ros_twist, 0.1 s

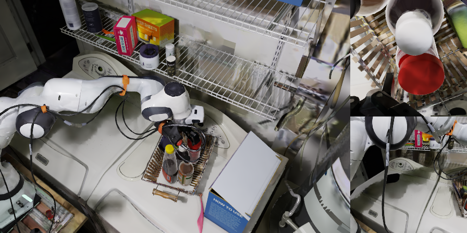R 573 -534 188, 16 -9 -98, 26 97 -4, 85. Camera -51 -902 1210, 52 36 -77, 57 -82 0

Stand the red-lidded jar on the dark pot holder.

twist: {linear: {x: 0.000, y: 0.003, z: -0.006}, angular: {x: 0.00, y: 0.00, z: 0.00}}
gripper: {position: 0.085}
